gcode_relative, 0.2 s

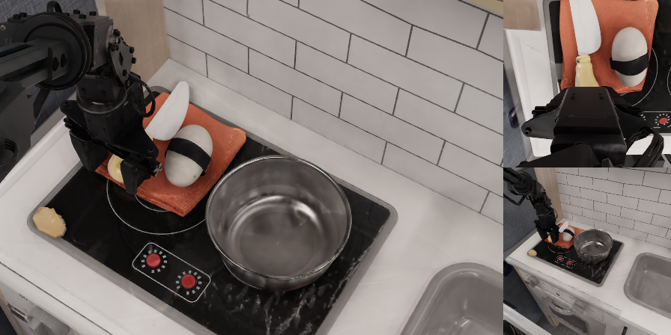R 312 155 26, -3 -1 -100, 1 -100 1, 40. Camera 43 -174 616, 47 32 -82, 56 -83 0

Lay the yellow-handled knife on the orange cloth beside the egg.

G91 G1 X0.1 Y-0.5 Z26.0 A0.2 B-0.3 C0.0 S41.3
